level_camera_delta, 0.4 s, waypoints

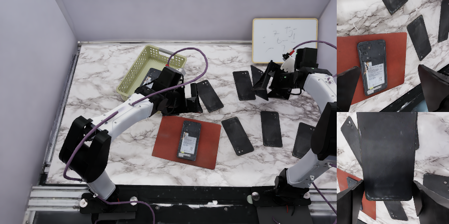R 352 821 551, -38 77 51, 85 50 -13, 75. L 53 805 455, 55 74 39, 83 -52 -17, 92. Camera 940, -2 87 49, 100 2 0

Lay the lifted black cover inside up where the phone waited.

R574539531498503470486 L504554461503500532501
